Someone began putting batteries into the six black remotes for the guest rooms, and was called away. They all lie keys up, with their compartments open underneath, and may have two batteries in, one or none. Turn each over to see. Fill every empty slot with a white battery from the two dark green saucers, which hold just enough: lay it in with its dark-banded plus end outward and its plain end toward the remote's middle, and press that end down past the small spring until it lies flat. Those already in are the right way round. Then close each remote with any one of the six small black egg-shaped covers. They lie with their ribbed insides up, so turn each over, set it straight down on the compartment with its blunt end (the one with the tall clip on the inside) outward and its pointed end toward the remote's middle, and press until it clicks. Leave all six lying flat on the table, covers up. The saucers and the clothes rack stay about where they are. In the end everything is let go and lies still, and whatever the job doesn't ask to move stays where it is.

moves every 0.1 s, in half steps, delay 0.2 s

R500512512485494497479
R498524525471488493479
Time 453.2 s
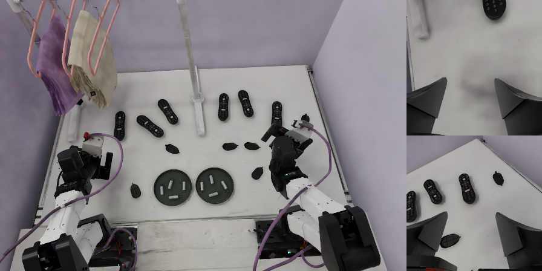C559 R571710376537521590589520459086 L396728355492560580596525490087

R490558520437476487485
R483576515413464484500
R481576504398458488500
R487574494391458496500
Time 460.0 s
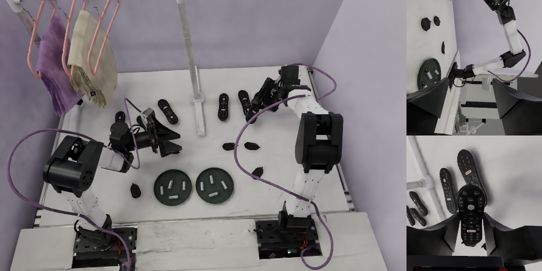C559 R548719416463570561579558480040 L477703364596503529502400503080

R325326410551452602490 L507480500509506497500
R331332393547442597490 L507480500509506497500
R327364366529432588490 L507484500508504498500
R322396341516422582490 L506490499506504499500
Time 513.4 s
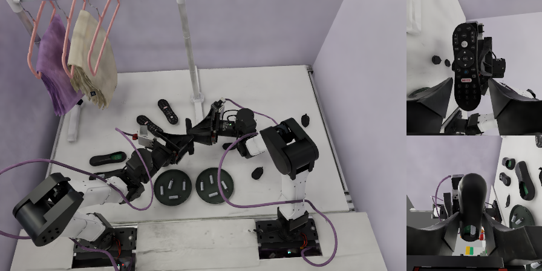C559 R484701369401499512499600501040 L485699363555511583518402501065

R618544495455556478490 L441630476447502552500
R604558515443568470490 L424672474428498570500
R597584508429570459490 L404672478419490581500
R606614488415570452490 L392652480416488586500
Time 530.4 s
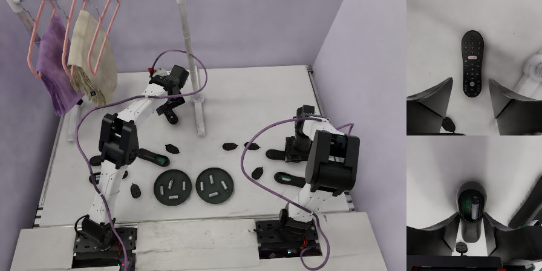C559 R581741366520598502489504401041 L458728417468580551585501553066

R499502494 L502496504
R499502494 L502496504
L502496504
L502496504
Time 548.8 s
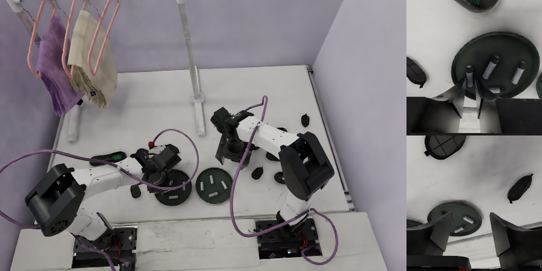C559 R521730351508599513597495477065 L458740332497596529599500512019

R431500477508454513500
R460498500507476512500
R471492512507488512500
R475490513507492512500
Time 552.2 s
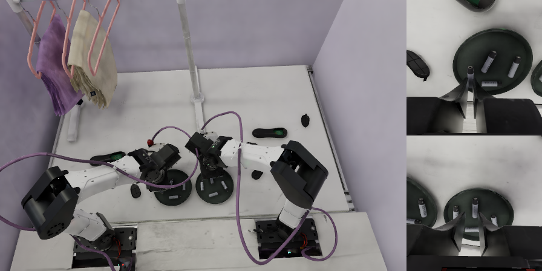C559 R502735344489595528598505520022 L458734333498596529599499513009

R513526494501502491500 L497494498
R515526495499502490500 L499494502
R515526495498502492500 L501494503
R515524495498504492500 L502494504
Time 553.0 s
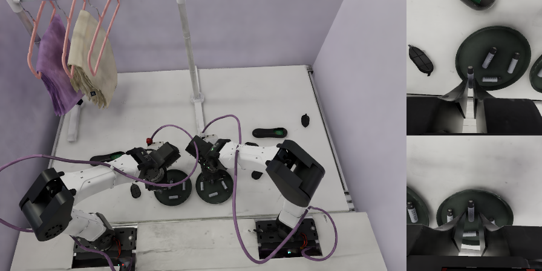C559 R504739344493596528598501519022 L458732332497596528599500513009

hold
hold
R498500499500500500478 L482494512498514506491
R498500499500500500478 L466488526493528510491
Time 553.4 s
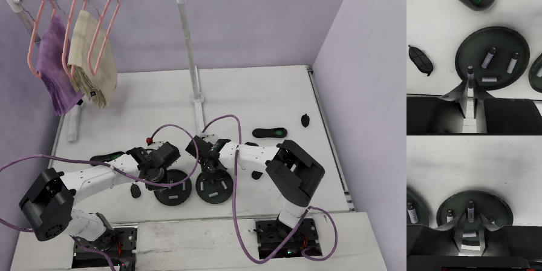C559 R504739344493596528598501519022 L458732332497596528599500513009

R498500499500500500487 L433478552485560519492
R500500500500500500492 L408472569478588526492
R500484500500500500492 L386480574472616529492
R500470500500500500492 L376492570465632528492
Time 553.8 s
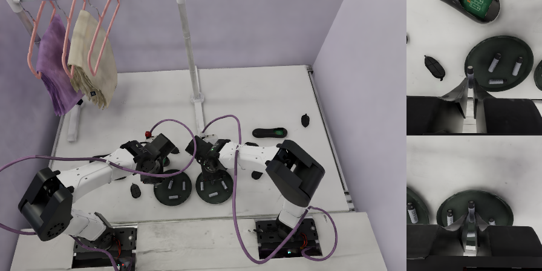C559 R504739344493596528598501519009 L452729338496596528600504502009

R524448518497518501492 L372506565464644522492
R548426536495534504492 L373512570464652515492
R589418572493564507492 L372522576467656507491
R625422601490590512492 L369530584469660499491
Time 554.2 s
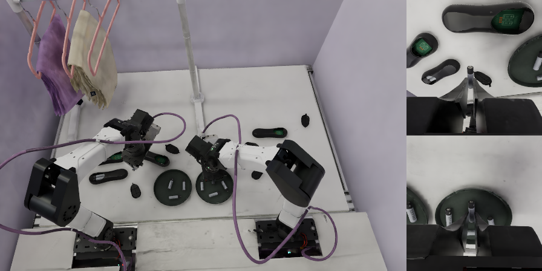C559 R506738344495596527599500517009 L432725351494598518588514454009

R649440609484604514492 L390532574476642494491
R653454602481608514492 L409534563479626491491
R646466595480606516492 L451528539485594490491
R642476594481606519492 L488520518489562491491
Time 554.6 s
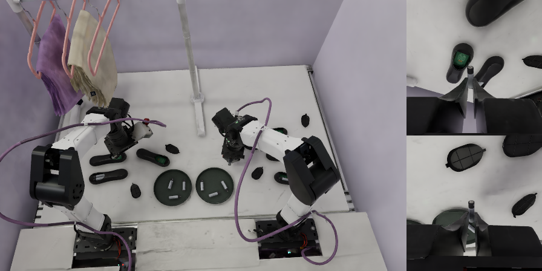C559 R526729361504597525596504471009 L413727363499600508549508413009

R640492593481608519492 L515514503492538490491
R639498590481610519492 L518512498494522491491
R635504593484612521492 L518512495494512491491
R633506593486612522492 L516512494494508491491
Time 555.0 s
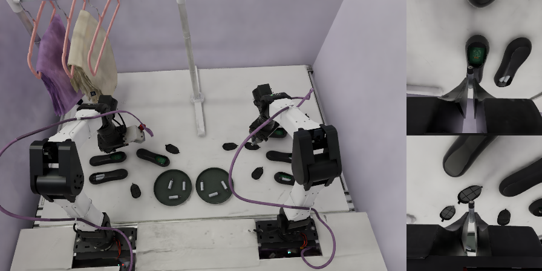C559 R551728379509598515564506423009 L407729367501600505522505403009

R607504574488596518492 L514512493494504494491
R582500553489578517492 L510510495495502497491
R536492521491548513491 L508508495
R508486503494526513491 L502504497
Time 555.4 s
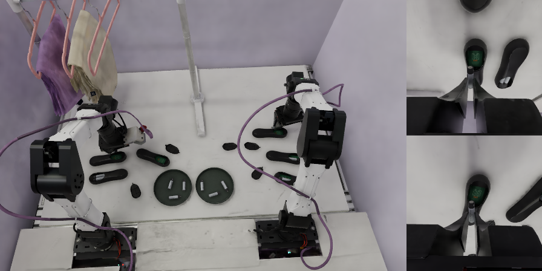C559 R573731395509599506515505401009 L408730367504600503518503402009

R495482492496512509492
R495482492497506508492
R497482493497504508492
R497482493497504508492
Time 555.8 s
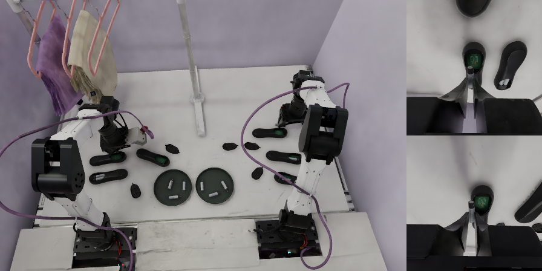C559 R576732397507600503501503400009 L409730367505600502517501402009

R498484496498504506492
R501488498
R504492498
R503494499
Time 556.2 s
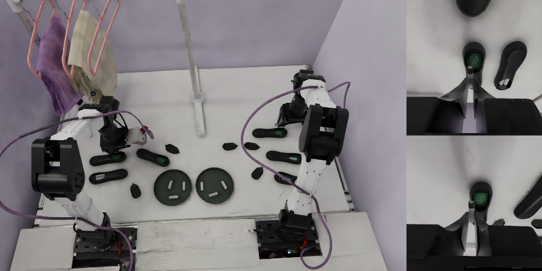C559 R575731397504600502500502400009 L409730367505600502517501402009

R502496501
R501496503
R501496503
R501496503
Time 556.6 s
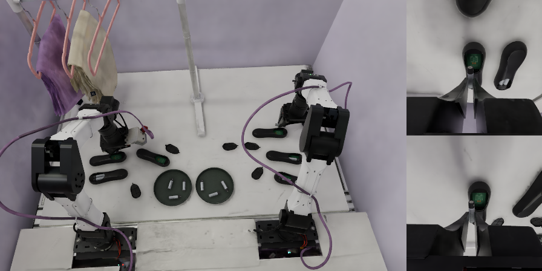C559 R576731396503600501499501400009 L409730367505600502518501402009

R501496503
R501496503
R501496503
R501496503
R501496503
R501496503
R501496503
R501496503
R501496503
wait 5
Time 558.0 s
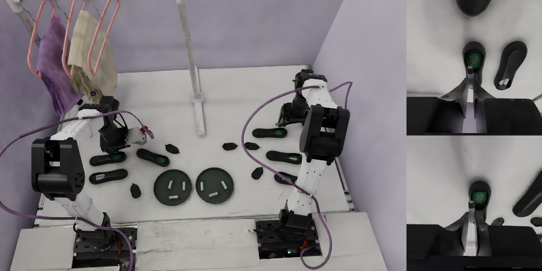C559 R576730396503600502499502400009 L409730367505600502518501402009

hold
R497502493 L502510508503500499491
R493500488500498500491 L502518516507500500491
R490500482 L502528511506500499491
R487504475498496499491 L503534507503498499491
R489512474496496499491 L502528504500498500491
R491520477493498500491 L503522502
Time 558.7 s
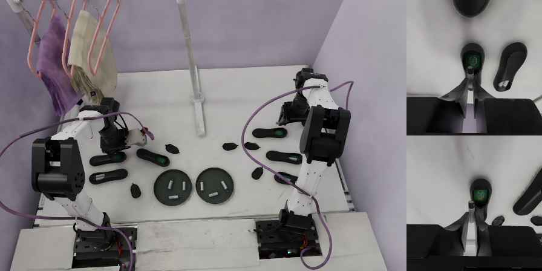C559 R576728396504600504499504400009 L409732366505600502518501402009

R492522483493498500491 L502514504
R491524485493498500491 L503510507
R492524483493498500491 L503504509
R492524483493498500491 L502502511
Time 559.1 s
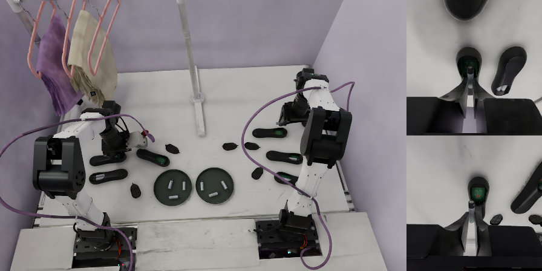C559 R576727395504600505499505400009 L409735365505600500519499402009

R493520486493498500491 L502502511
R495512492 L502502511
R498508499 L503502509
R501508498 L503502507
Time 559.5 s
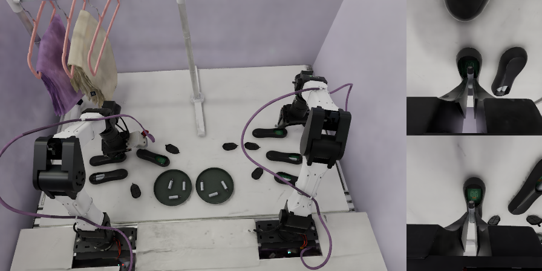C559 R575729394504600502499502400009 L409735365505600501519500402009

R501508498 L502502504
R501506498
R499506497
R499506497
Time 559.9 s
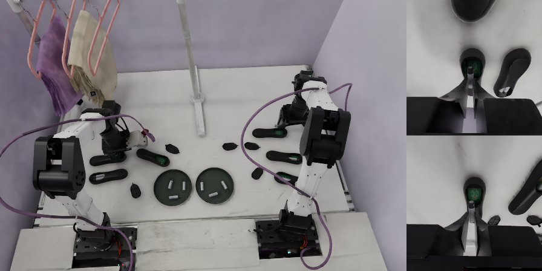C559 R575729394504600502500502400009 L409735366505600503519502402009

R499506497
R499506497
R499506497
R499506497
R501504498
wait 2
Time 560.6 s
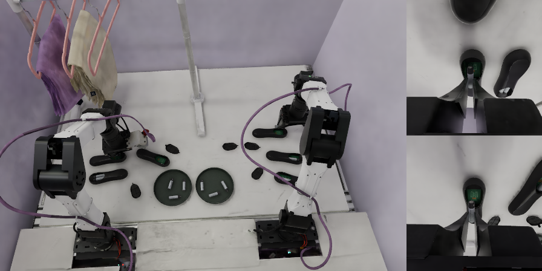C559 R575730394504600502500502400009 L409736366505600502519501402009

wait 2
R502508508506500499491 L499500497498500499514
R502518516508498498491 L499500497498500499505
R501526513506498499491
R501526510
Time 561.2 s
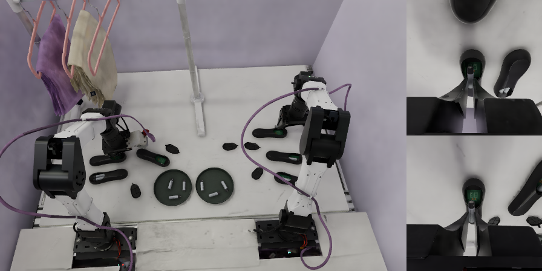C559 R575730393504600502500502400009 L409736366505600502519501402014

R499522504501498498491
R498516499498498499491
R499508502
R498502503
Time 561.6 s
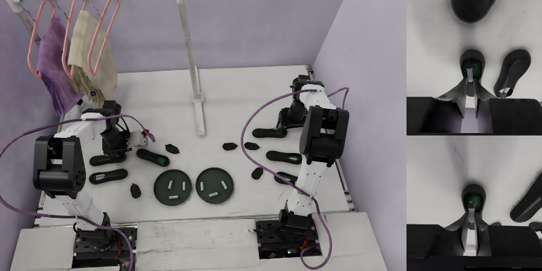C559 R575734393504600502500502400009 L409736366505600502519501402013

R498500503
R498498503
R498498503
R498498503
R498498503
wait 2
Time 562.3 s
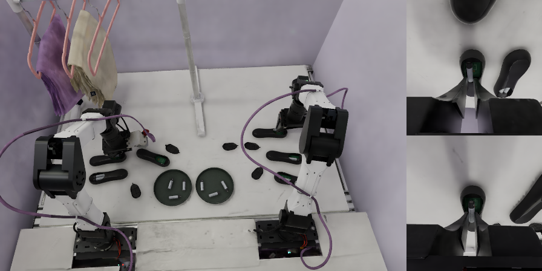C559 R574735393504600501500501400009 L409736366505600502519501402013

hold
hold
R502498501502500501514 L500502500500500500493
R500500500502500501505 L500504500500500500493
L500514500
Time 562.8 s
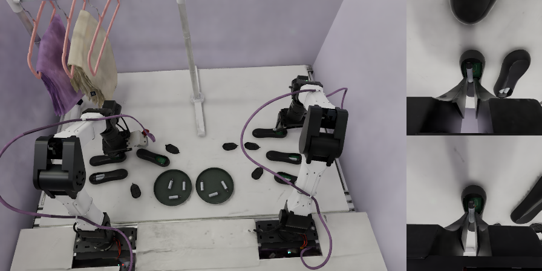C559 R574735394504600501500501400009 L409736366505600502519501402012

L500522500
R501496503 L499536494497500501500
R501494503 L499548487
R502494501 L499562468487500501500
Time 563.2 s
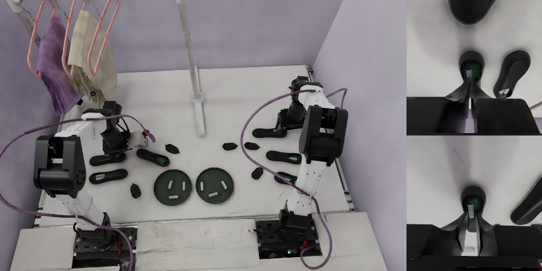C559 R574736393504600501500501400014 L409737366505600501519500402003

R502494501 L498572451480500501500
R499496502 L499572442476500501500
R499496502 L497580431471500500500
R499496502 L498578437473500501500
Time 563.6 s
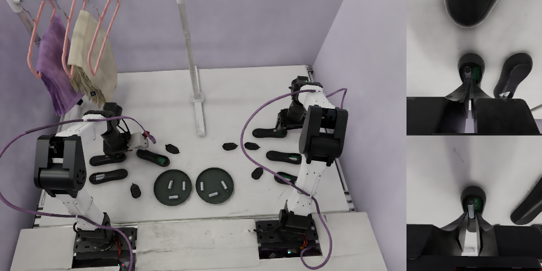C559 R574736393504600501501501400014 L409738366504600502519501402003

R499496502 L498576437472500499500
R499496502 L500570438474500500500
R499496502 L500570438472500499500
R499496502 L500570438472500499500
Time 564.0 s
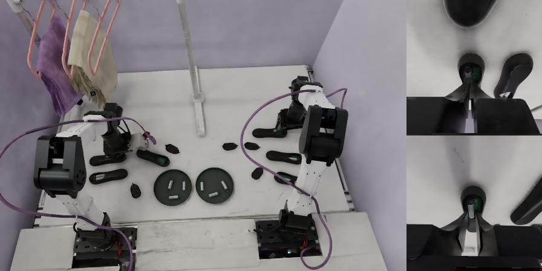C559 R574736393504600501501501400014 L409738366504600502518502402003

R499496502 L500570438472500499500
R499496502 L500570438472498499500
R499496502 L500570438472500499500
R500496500 L500570438472500499500
L500570438472500499500
L500570438472500499500
L500570438472500499500
L500570438472500499500
L500570438472498499500
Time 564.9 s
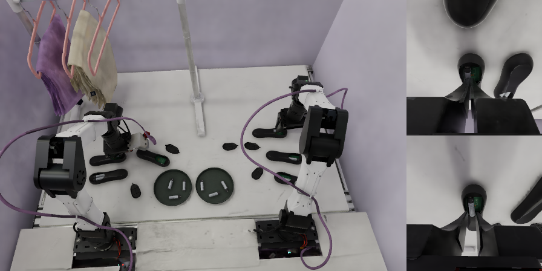C559 R574735394504600502501502400014 L409738366504600503518502402003

L500570438472500499500
R501502498500500500493 L500552452479500499500
R501504498500500500493 L500534467485500497500
R501512498500500500495 L501498484492498497500
R499520497 L502470497497498498500
R499532497 L512446496499500497500
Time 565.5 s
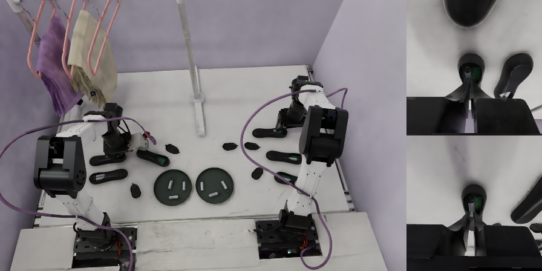C559 R574735394504600502501502400005 L409738366504600502518502402003

R499544497 L522422493
R498558482492500502500 L557422468503502495500
R496572469484500502500 L589426441505502492500
R494584451475500503500 L622442415505502489500
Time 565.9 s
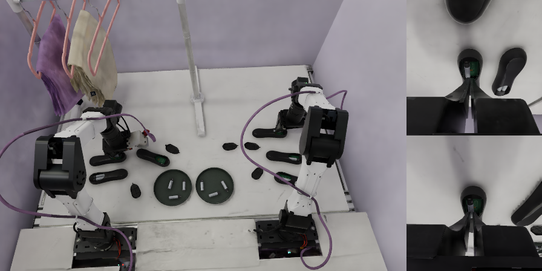C559 R574736393504600504501504400004 L410734365505600500518499402003

R492592435467500503500 L634462396500500488500
R492598424463500502500 L635484387498496489500
R493606415460500503500 L636494390498492489500
R494606417458500502500 L633506394499490487500
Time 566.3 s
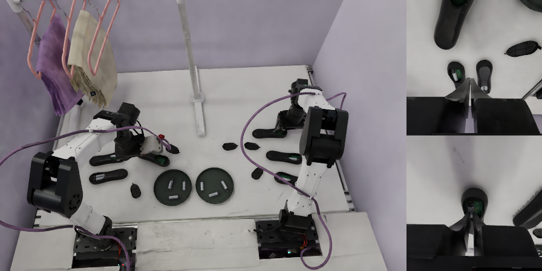C559 R574738394503600506500506400004 L429725355509600503510502401003

R495602420458500502500 L634510401502488487500
R495602423458498502500 L635520406503486485500
R495602423458498502500 L638526413506486483500
R495602423458498502500 L616524435506484483500
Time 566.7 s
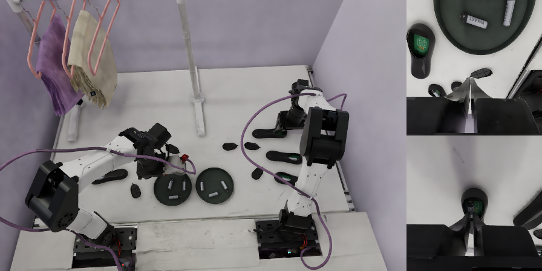C559 R574738394503600507500507400004 L450727337511599498505498400003

R495604420458498502500 L594524454505484484500
R495604420458498502500 L557518482505482489500
R495602420458498502500 L533510497505484492500
R496602421458498502500 L519504503504490493500
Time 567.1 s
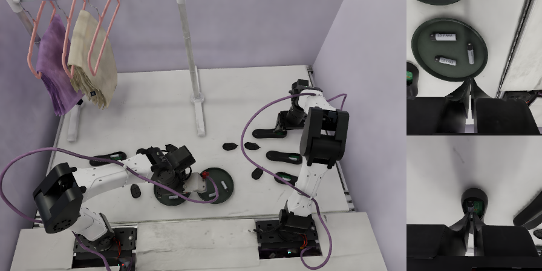C559 R574738394503600507500507400004 L466730325516599499505498400003

R495602423458498502500 L513504506506494494500
R495602423458498502500 L511504505505496496500
R496602421458498502500 L511504505505496496500
R495602420458498502500 L508502505505498496500
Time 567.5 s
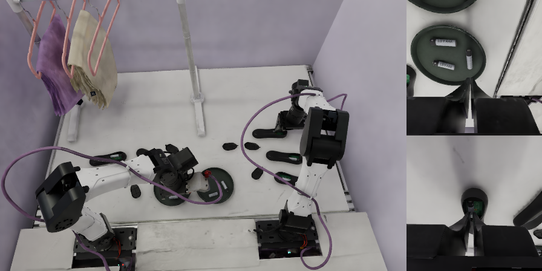C559 R574738394503600507500507400004 L468730324518598500510498401003

R495602420458498502500 L505502503
R495602423458498502500
R495602423458498502500
R495602423458498502500
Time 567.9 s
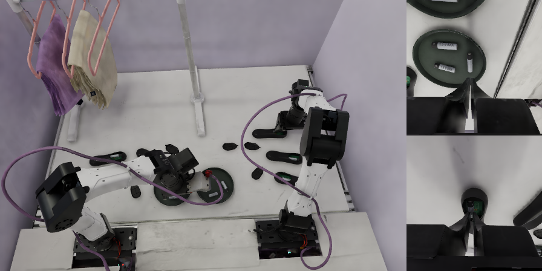C559 R574738394502600507500507400004 L469731325519598501511499401003

R495602420458498502500
R495602420458498502500
R495602420458498502500
R498570444467498500500 L511506505503500492519
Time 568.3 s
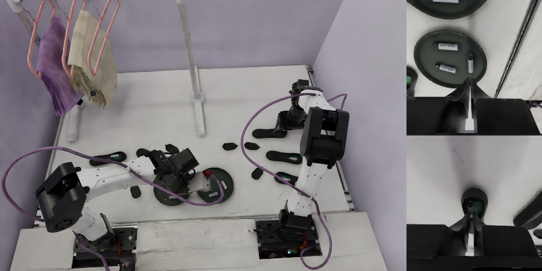C559 R574738394502600507500507400004 L470731325519598502511500401003

R501538465477498499500 L524514511505500482519
R505500482483498496500 L526528512505500477513
R506458502491498496500 L526534512505502474500
R506440502491498496500 L513532506501502479500
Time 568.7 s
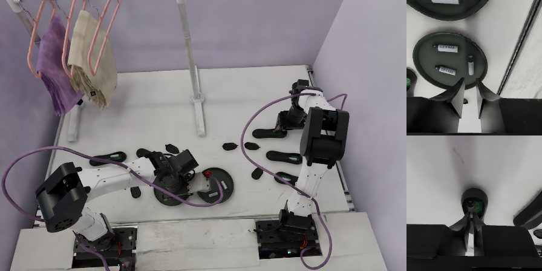C559 R574738394502600507500507400004 L470733325521598503511501401022

R507428507496498495500 L502528501500502486500
R506454494493498496500 L503512502500502488500
R503474485491498496500 L509500504499502490500
R505484489493498496500 L515492507500504488500
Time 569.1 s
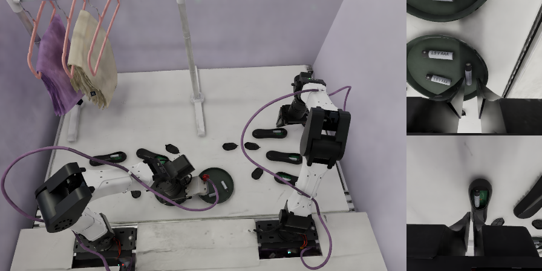C559 R574730395502600506500506400004 L469740324525597503512500401022

R505486496 L511494505501504491500
R506488502 L509494504500504493500
R505488503 L508494503499502494500
R505490503 L508494503499502494500
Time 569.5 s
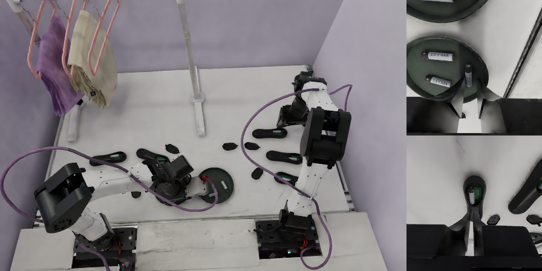C559 R574729393502600503500503400004 L469741324527596504512501401022

R502494501 L505494503
L505496503
L503496502
hold
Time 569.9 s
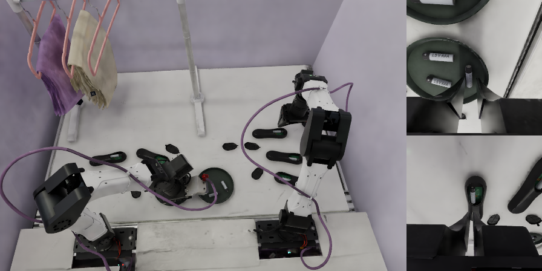C559 R575727394504600503501503400004 L470740325529596503511500401022

hold
hold
R484496487503484499518 L502500501500500500478
R467494469503468499518 L502500501500500500478
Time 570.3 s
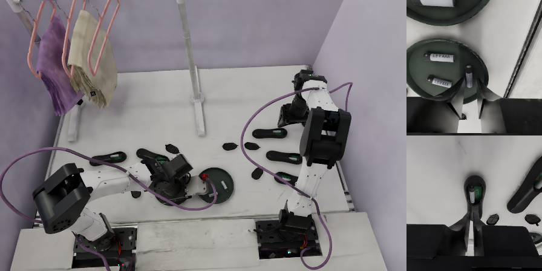C559 R574727393504600503501503400004 L470740325529596503511500401022

R431488434504430498514 L502500501500500500488
R402488401505402496500 L502498501500500500492
R384492384506378494500 L499482502500500500492
R380496384509368494500 L498464503500500500492
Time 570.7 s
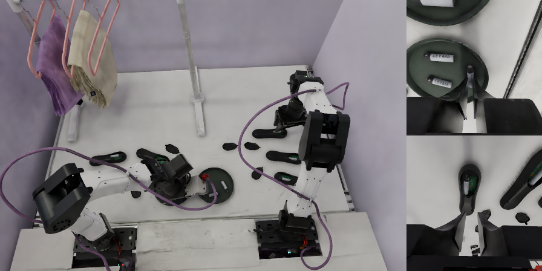C559 R568725388504600504520503402021 L470740325529596503511500401009

R382510385510364495500 L469442523499498504492
R384522384509364494500 L439426539499498509492
R385534383510364492500 L391434561497496515492
R384540384512366493500 L355452568495498523492
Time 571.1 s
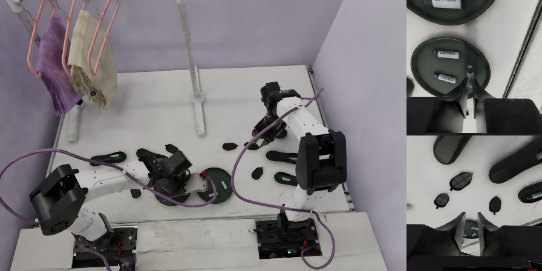C559 R547721368502599511576506435021 L469735328531595505512501401009

R384546384512368493500 L337472568491502528492
R385550390513372494500 L335484567489506528492
R408548414512396496500 L338494569489510528492
R430544438511420498500 L341506573486512529492
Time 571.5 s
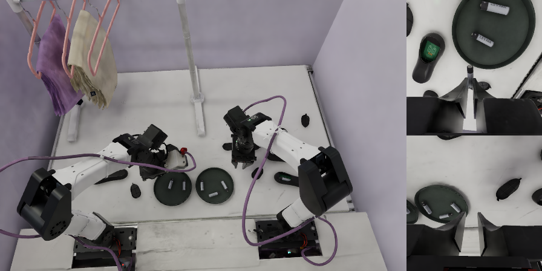C559 R529724350497599514600504493021 L453727341526596509521503402009

R464534474507456500500 L342522571486512529492
R488526497506480499500 L345528573486512529491
R499526504503494499500 L372526558488512526492
R505526503 L401522546489512521492
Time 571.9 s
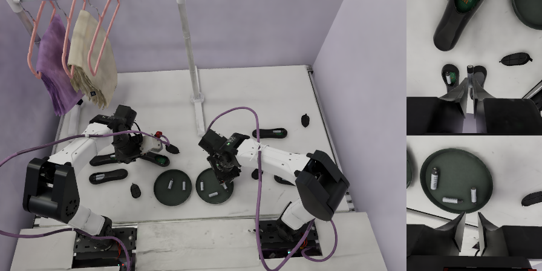C559 R515727336490598516590502543021 L425727357515599507524503403009

R504526501 L443514518490512515492
R504526501 L472508503491512511492
R503522499 L487506491492508509492
R501514503 L492506490491506506492
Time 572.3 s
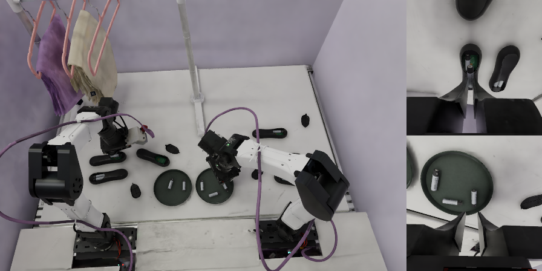C559 R515728337490598517589501545021 L411729365508600505522503403009

R499510502 L493506488491504506492
R502506501 L493506488491502506492
L495506490492502505492
L497504491493500503492
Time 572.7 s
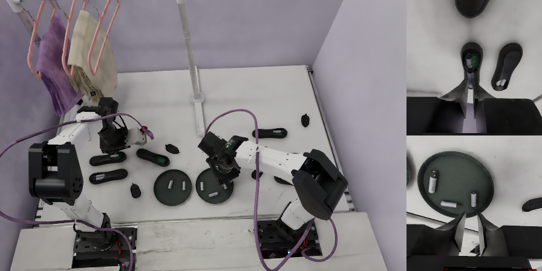C559 R515730337490598517589501545021 L410729365506600505520504402009

L500502493
L501500496
hold
hold
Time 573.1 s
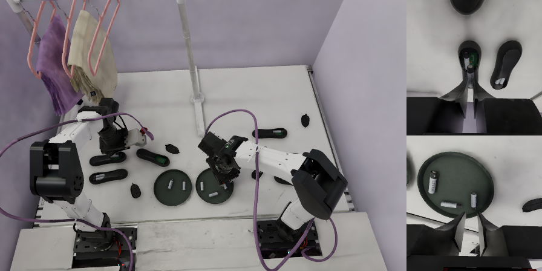C559 R515730337490598517589501545021 L409730364505600502519501402009

hold
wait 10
R499512502491500496500 L503510509506502499491
R496526507480498494500 L504520519508502498491
R491540513482498495500 L504530512506504499491
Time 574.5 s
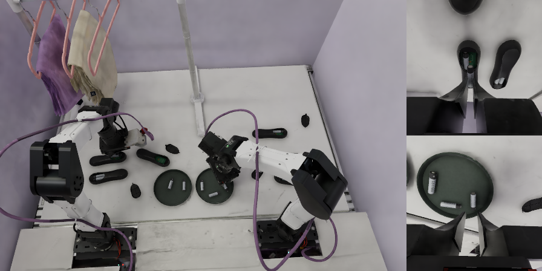C559 R515731337490598517589501545021 L409730364504600502519501402009

R480538523488498500500 L503538502
R475522520498498506500 L502536489497504498491
R474514519503498507500 L501530484494502498491
R478510519506498506500 L500520488
